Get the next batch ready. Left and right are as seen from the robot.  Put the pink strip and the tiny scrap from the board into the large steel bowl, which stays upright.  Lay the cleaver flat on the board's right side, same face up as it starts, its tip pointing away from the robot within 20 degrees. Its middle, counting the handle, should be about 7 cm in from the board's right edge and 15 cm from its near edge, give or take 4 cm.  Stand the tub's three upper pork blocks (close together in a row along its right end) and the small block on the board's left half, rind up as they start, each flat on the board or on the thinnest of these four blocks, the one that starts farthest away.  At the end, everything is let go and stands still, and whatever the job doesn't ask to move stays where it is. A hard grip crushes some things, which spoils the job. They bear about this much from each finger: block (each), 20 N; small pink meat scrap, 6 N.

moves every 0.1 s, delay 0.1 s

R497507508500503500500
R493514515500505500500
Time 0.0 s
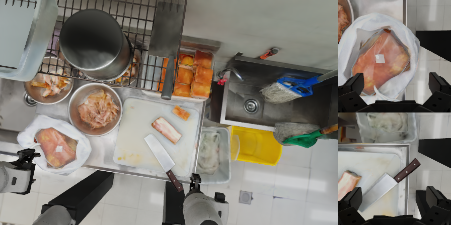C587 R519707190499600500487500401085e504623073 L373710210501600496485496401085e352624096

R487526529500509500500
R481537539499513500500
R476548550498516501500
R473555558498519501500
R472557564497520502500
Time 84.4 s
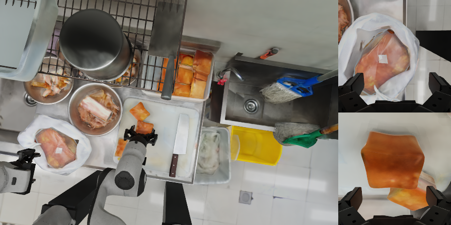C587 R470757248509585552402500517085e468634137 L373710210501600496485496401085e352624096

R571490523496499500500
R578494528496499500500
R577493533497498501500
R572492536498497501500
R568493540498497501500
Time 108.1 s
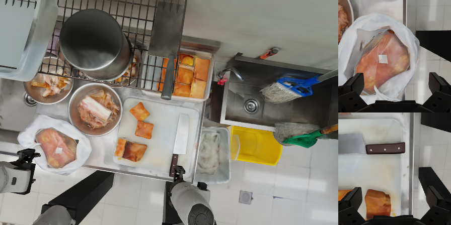C587 R503725193481598503481500402085e540626080 L373710210501600496485496401085e352624096

R505506491499500495500e506504495
R504507493499500496500
R502506494499500497500
R502506494500500497500
R501505495
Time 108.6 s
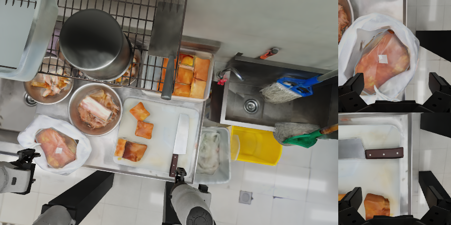C587 R504725192485599503481500402085e540627078 L373710210501600496485496401085e352624096

R500503496
R500501498
hold
hold
hold
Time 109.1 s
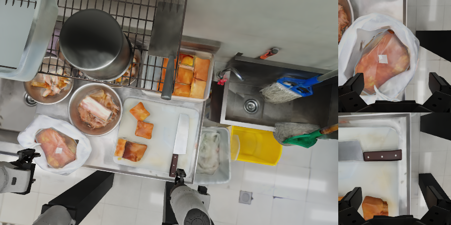C587 R504726191486599503481500402085e541628078 L373710210501600496485496401085e352624096

hold
hold
hold
hold
hold
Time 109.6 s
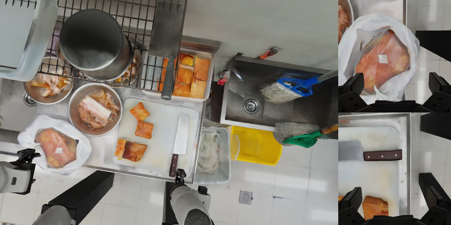C587 R504726191486599503481500402085e541628077 L373710210501600496485496401085e352624096

hold
hold
hold
hold
hold
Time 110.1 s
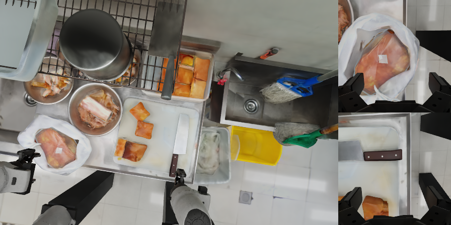C587 R504726191486599503481500402085e541628077 L373710210501600496485496401085e352624096

hold
hold
hold
hold
hold
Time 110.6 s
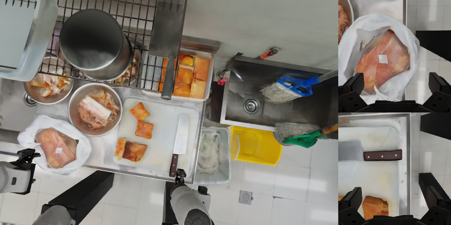C587 R504726191486599503481500402085e541628077 L373710210501600496485496401085e352624096

done
